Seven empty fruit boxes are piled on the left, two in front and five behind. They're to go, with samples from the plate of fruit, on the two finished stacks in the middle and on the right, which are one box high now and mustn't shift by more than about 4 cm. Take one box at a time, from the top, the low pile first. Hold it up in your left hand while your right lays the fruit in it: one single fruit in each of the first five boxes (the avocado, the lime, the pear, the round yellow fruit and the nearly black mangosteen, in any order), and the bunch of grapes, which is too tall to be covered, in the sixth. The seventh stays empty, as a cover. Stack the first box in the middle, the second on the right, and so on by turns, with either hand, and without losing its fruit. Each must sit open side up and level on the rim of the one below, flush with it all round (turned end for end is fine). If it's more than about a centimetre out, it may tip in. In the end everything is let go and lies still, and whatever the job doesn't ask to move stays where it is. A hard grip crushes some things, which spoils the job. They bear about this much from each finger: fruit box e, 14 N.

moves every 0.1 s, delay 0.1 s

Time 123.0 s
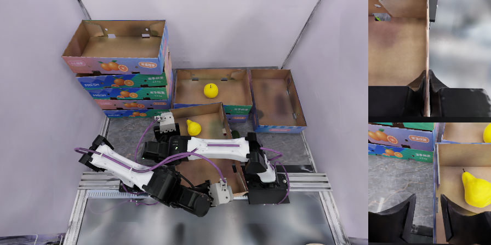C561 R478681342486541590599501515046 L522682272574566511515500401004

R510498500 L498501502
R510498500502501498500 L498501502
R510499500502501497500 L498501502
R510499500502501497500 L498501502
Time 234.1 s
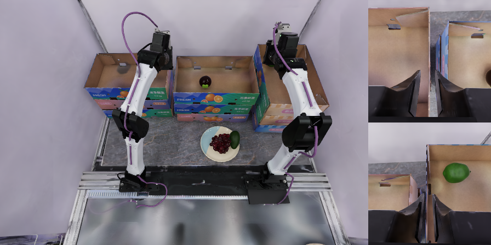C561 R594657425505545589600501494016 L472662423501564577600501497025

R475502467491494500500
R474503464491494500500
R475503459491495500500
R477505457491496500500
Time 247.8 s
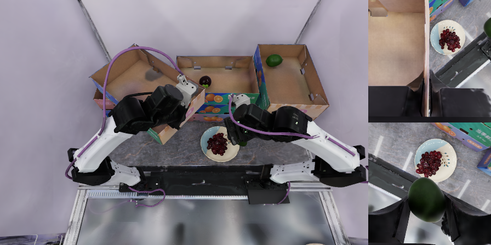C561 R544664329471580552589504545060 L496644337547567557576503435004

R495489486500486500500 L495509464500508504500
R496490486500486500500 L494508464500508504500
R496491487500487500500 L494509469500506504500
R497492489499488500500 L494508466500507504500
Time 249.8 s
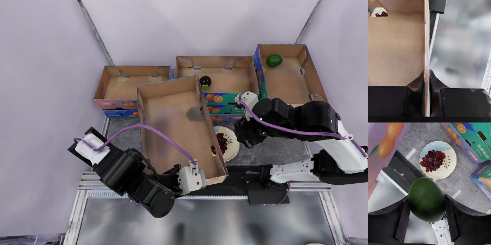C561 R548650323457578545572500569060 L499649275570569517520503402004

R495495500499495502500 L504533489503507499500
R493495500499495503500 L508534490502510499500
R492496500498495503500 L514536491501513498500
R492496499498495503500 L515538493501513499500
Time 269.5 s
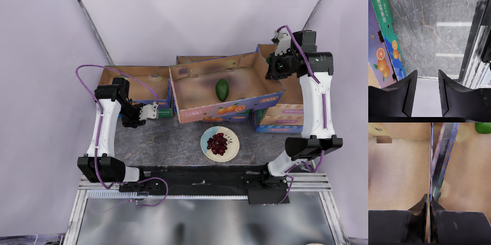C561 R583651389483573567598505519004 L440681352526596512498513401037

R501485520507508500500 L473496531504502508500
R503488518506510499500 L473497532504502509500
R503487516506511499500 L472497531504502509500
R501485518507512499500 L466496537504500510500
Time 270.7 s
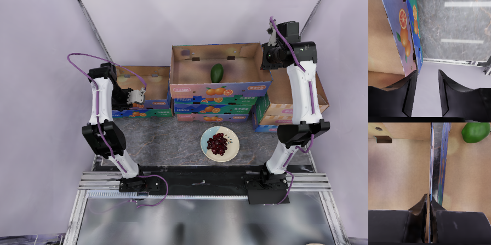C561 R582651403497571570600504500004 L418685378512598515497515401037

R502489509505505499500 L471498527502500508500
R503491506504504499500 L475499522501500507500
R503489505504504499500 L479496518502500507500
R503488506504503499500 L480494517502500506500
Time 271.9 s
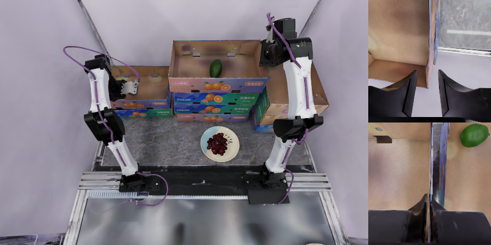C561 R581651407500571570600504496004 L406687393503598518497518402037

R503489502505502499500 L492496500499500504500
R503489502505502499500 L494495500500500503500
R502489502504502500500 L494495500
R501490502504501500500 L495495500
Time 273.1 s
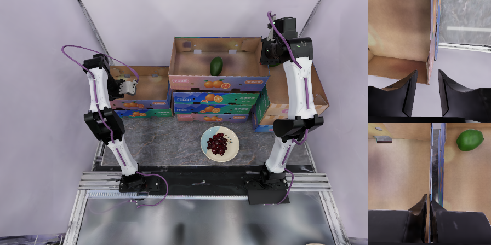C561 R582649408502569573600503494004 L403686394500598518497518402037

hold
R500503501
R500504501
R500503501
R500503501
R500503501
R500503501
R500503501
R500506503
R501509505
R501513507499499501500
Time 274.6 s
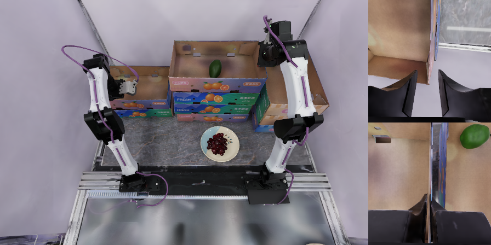C561 R582655410502571570600503494004 L403686394500598518497518402037

R503497501503499501500
R503500500503499501500
R504502499
R504500498
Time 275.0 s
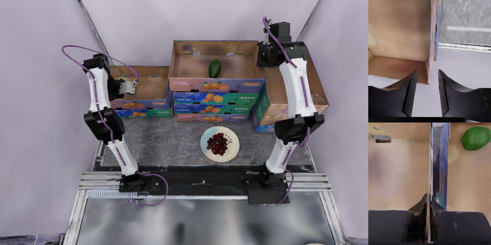C561 R581656411501570572600504495004 L403686394500598518497518402037

R504499499
R504498499
R504498499
R504498499
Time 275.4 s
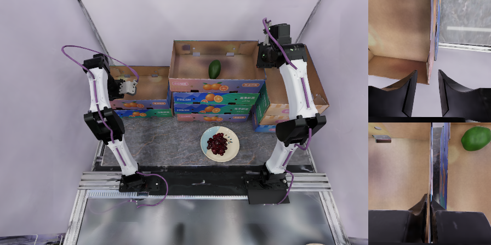C561 R581656411501569572600504495004 L403686394500598518497518402037

R504498499
R504498498
R504498498
R503498499
R502498499
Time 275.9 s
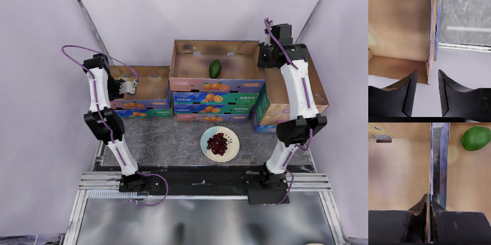C561 R582656411500569573600505495004 L403686394500598518497518402037

R499498499
R499498499
R499498499
R499498499
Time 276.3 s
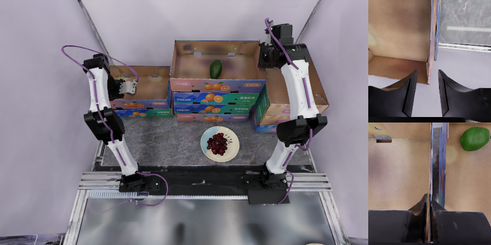C561 R583656411501569573600504495004 L403686394500598518497518402037

hold
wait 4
R499500500500500500526
R499500500500500500526
R500494499501501500519
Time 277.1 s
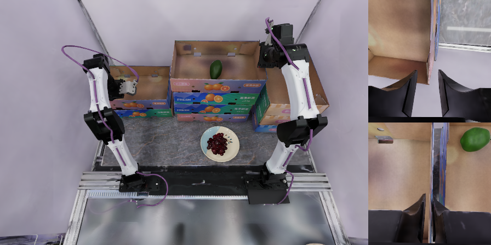C561 R582655411500568573600505496019 L403686394500598518497518402037

R502492498501502499500
R503478496504502499500
R503467493506502498500
R501463487506501498500
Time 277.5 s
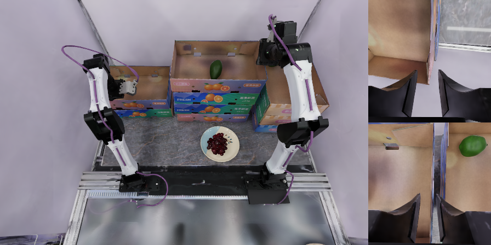C561 R582648411499563578600507496030 L403686394500598518497518402037

R500467483504500497500
R495485473498497496500
R490499464494494495500
R492512471491495495500
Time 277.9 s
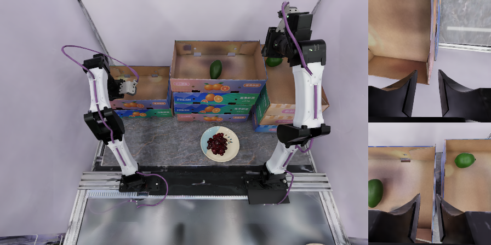C561 R581632406497552585600508499030 L403686394500598518497518402037

R489515466490491494500
R487516465490489493500
R483524460488485492500
R480527456488483491500
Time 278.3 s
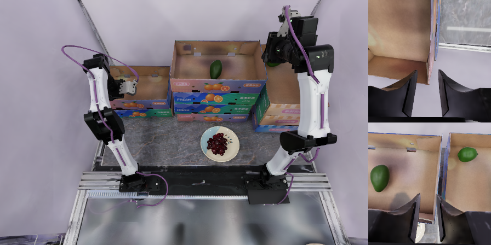C561 R578630395492553584600507505030 L403686394500598518497518402037

R485525464489485492500
R485524465489486492500
R484525466489486492500
R483530467488486492500
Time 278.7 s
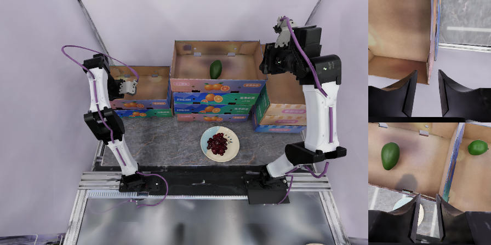C561 R573631383482556581598503519030 L403686394500598518497518402037

R483535468487483490540
R485537471488480489540
R484541474488477488540
R483544475487474487517
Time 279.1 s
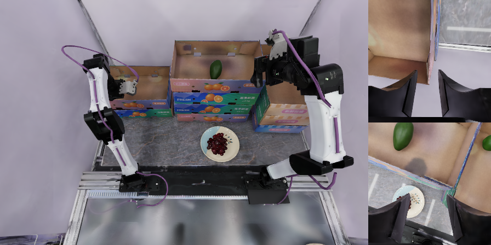C561 R567635373473561574594500534070 L403686394500598518497518402037

R482543476488473487512
R482542476489472487500
R483543478489472487500
R484543480490471486500
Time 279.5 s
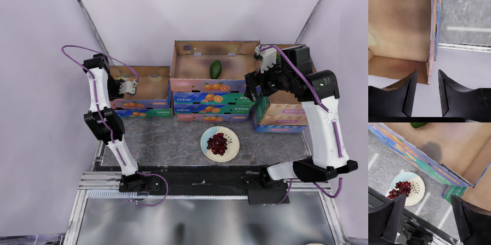C561 R562643366462568563583495555084 L403686394500598518497518402037

R485544483490471486500
R485546484490470486500
R486546485490470486500
R487545485490469487500
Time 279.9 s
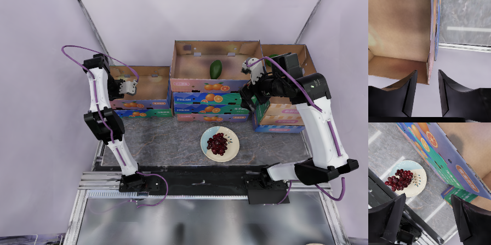C561 R557652361455574550566491574084 L403686394500598518497518402037

R487544485490469487500
R488545485490469487500
R487548485489469486500
R488550485489469486500
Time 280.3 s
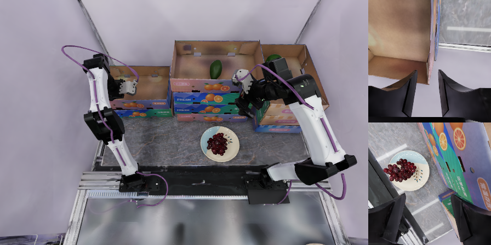C561 R554658359451578538547487587084 L403686394500598518497518402037

R488550485488469486500
R489549484488469486500
R490548483488469486500
R491549482488469486500
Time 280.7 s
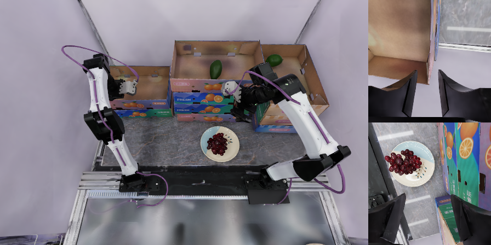C561 R549669357451585520518487598084 L403686394500598518497518402037

R492548481488469486500
R492548480488469486500
R492547479488469486500
R494547478487469486500
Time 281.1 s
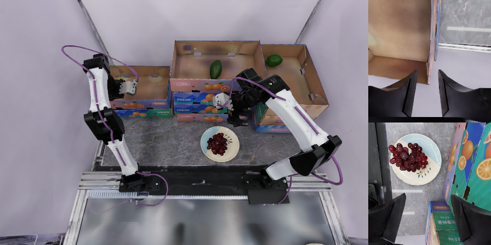C561 R545677355456589507494489599084 L403686394500598518497518402037

R495546478487469485500
R497546478487470485500
R498546478487470484500
R501544479488471483500
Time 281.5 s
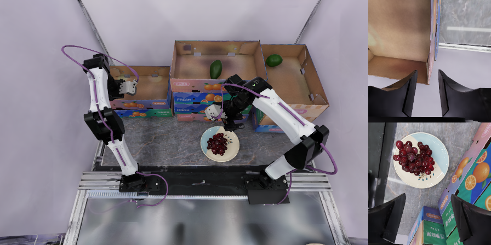C561 R539688352464593491464494593084 L403686394500598518497518402037

R506535482489478485500
R509532482490479485500
R511530482490481485500
R510530481490481485500
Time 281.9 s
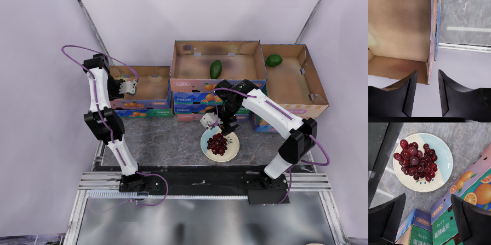C561 R535694351471594484446498584084 L403686394500598518497518402037

R511529481489485485500
R513526482489487486500
R514524482489488486500
R514524481489487486500
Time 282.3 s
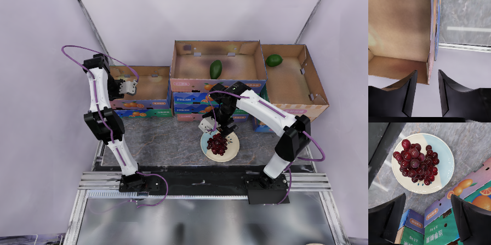C561 R533698350477595481436500577084 L403686394500598518497518402037

R514525480489487485500
R514524480489487485500
R516521481490490486500
R517518482490492487500
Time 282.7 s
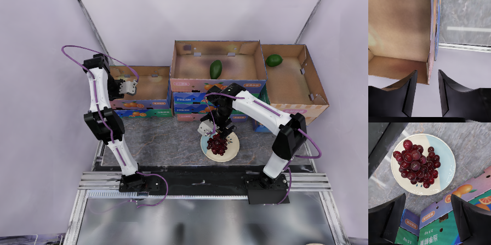C561 R532701349481596478430503571084 L403686394500598518497518402037

R518516482490494487500
R518515483490495488500
R518515482490496488500
R518515482490496488500
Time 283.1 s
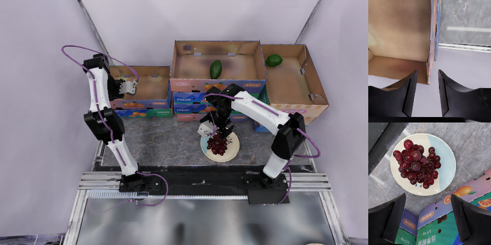C561 R532702349483596478428503570084 L403686394500598518497518402037

R517513483491497488500
R513508487493497491500
R510502491495499494500
R507499494497500497500
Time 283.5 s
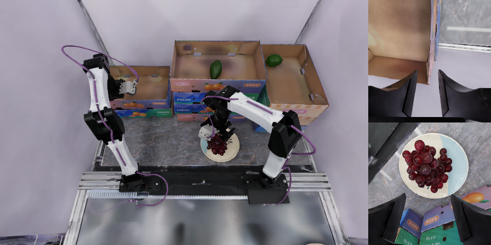C561 R535706346492595471427514567084 L403686394500598518497518402037

R504498497
hold
hold
R499499501
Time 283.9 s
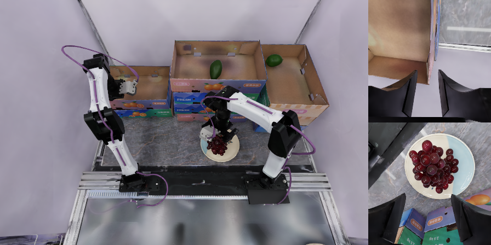C561 R537706344495595468427518566084 L403686394500598518497518402037

R498499502
R498499502
R498499502
R498499502
R498499502
R498499502
R498499502
R495498495503496506500 L500509500497500499500
R492497489505492511500 L499518499493500498500
R489498482507488516500 L500529499490500497500
R485497476508484520500 L500540499487500496500
R483507479508485521500 L500545500486500496500
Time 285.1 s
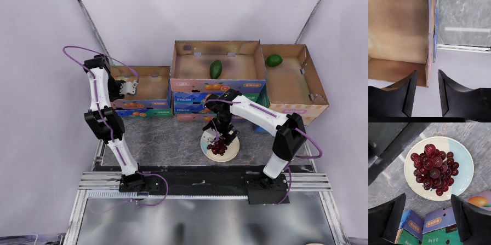C561 R537706341491595471422511562084 L403689394501599514497514401037

R482519483507486519500 L501545498486500495500
R484533490504491514500 L501537497489500496500
R483541495503493510500 L501529496491500497500
R484531499503496509500 L501520495493500497500
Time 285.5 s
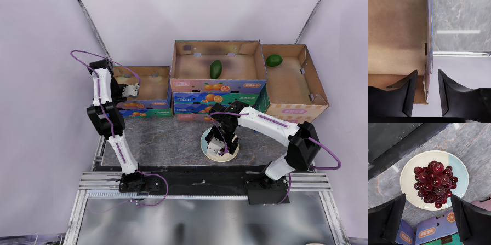C561 R535712335483595474416499554084 L403699394504600504497505400037

R484531499503497508500 L501515496494500498500
R485533497502498507500 L501515496495500498500
R488533495501498505500 L501513496495500498500
R489531494500499504500 L501511496496500498500
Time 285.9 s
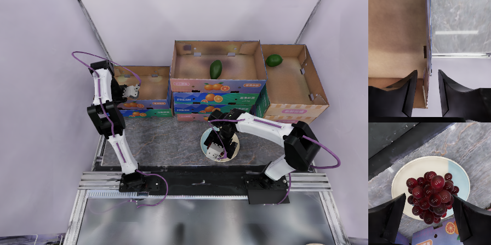C561 R534722334480595476414495552084 L404700394505600503497503400037

R490519497500499504500 L500511496496500498464
R491511498500500504500 L500511496496500499464
R492505498500500504500 L500509496496500499478
R494504496499500503500 L500508497497500499500
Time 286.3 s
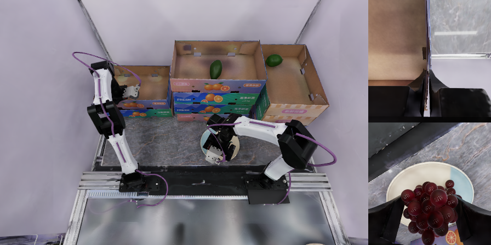C561 R533727334480595476414494550084 L404701394506600502497502400003

R496504495 L500507496497500499500
R496503495 L500507496497500499500
R497503495 L500506497
R498502496 L500505497
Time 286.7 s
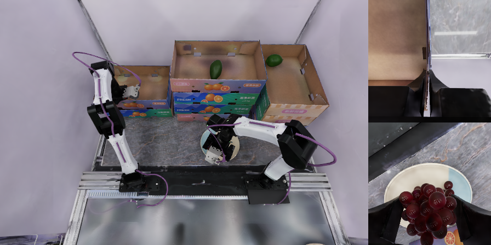C561 R532728334478595477414492550084 L404701394506600502497502400004

R499501498 L500497497500500500498
L500489497502500501498
R500500500500500500460 L500484497
R501500500500500500460 L500480497504500502497
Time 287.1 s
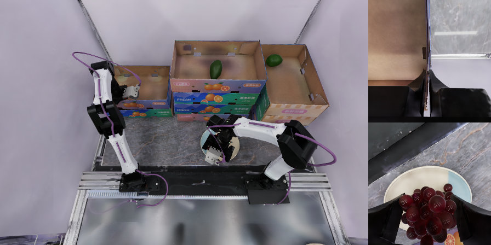C561 R531728333477594476414492550080 L404701394506600502497502400004

R501500500500500499460 L500481497504500502498
R501500500500500499460 L500481497504500501498
R501493501500500500460 L500481497503500501498
R501486503500500500460 L500481497503500501497
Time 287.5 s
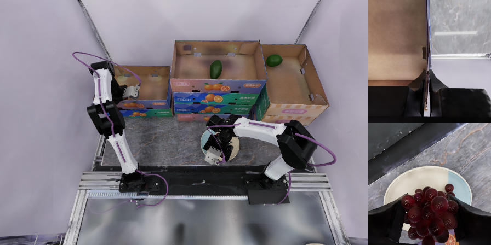C561 R531728333477594476414492551073 L404701394506600502497502400004

R501471506 L500481497503500502498
R501457509 L500481497504500502497
R499457510 L500481499504500501497
R502453507 L499482500505500502498
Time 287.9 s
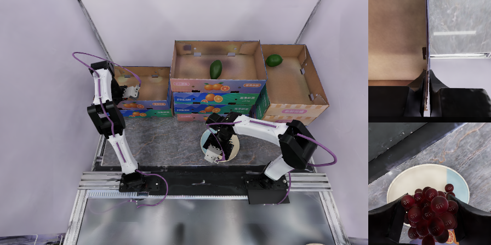C561 R531725333478594474414494551073 L404701393506600500497501400004

R506454503 L500482501505500502497
R506453503 L499485504506500502498
R504461503 L499488507506500502498
R505466502 L498494508505500501498
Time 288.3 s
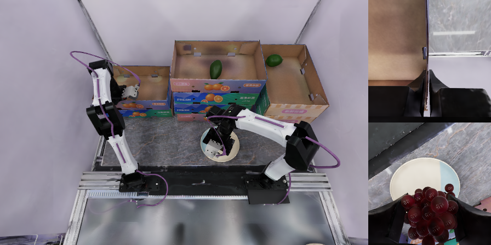C561 R530712335477594475414493551073 L404698391506600501497501400004

R506470501 L498499508503500501497
R505470502 L499502507
R503472503 L499502506
R504475503 L499502505
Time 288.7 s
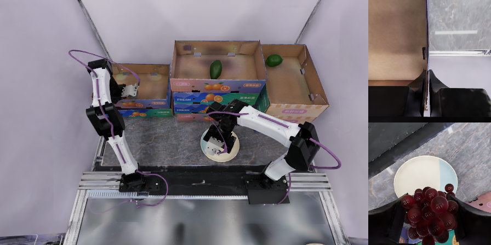C561 R530706334478594474414494551073 L404696392505600503497503400004

R504477503 L499502504
R503478503502500502490 L500503503
R502478504502500502490 L500504502
R502478504502500502490 L500504501
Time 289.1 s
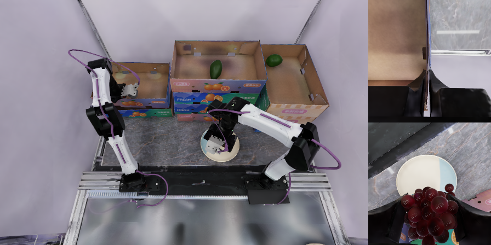C561 R531703334479594474414495551073 L404696393505600505497505400004

R502481504502499502490 L500504500
R502486504502500502490 L500504500
R503489503 L500504500
R502490504502500502490 L500504500
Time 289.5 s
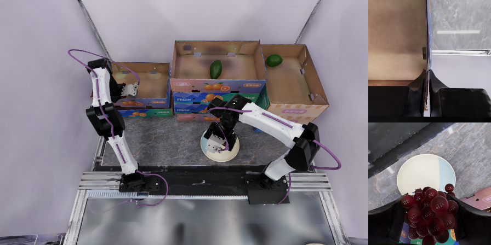C561 R531700334479594474414495551073 L404696393504600505497505400004

R502490504502500502490 L500504500
R502490504502500502490 L500504500
R501490504502499502490 L500502499
R500492503502499502490
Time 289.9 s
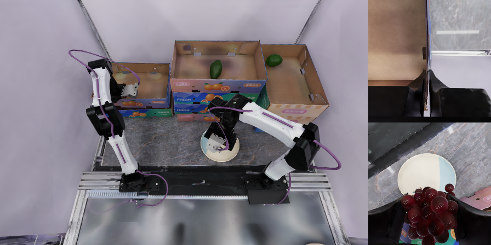C561 R531699335479594474414495551073 L404697393505600504497504400004

R500495501
R500497500
hold
hold
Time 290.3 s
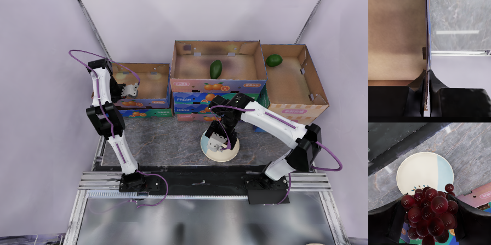C561 R531697335477594475414492550073 L403697393505600504497504400004

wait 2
R495498504500507500490 L502498488499500499498
R491495506500513500490 L503496477498499499497
R487493509500520500490 L504495462
R484493510500524500490 L504489454
R483495511499526499490 L502484450503498500498
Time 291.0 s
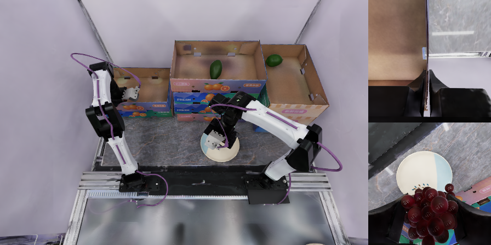C561 R530694336474594478419491559073 L405699387506600499497499400004

R482497511499526499490 L501484453505499500498
R483499510499523498490 L501490460504499500497
R483499511500523498490 L504496461503498499498
R482498512501524498490 L507500460502496499498
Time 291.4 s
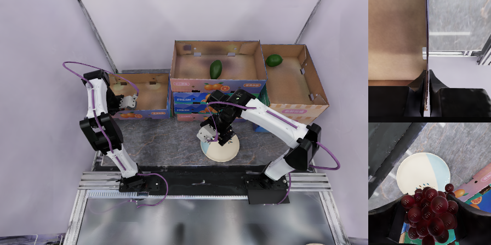C561 R527692339469594483434492575073 L405695372506600500501500400004

R483498512501522498490 L508500464502496499498
R483498513501523499490 L509498462502495499498
R482498513501524499490 L509497460503494499498
R483499513502522499490 L508500461502494498498
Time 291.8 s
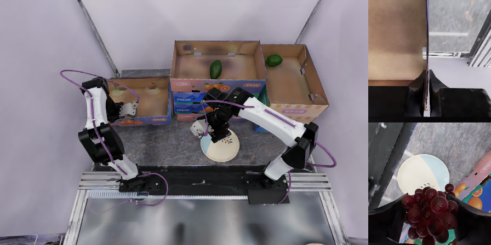C561 R524689341467594488450493586073 L407695361505600501503501400004

R482498513502522499490 L507500459502495498497
R481498514502523499490 L507500457502497497498
R483498513502521499490 L508503460501499496498
R482498513502522499490 L510503458502500496498
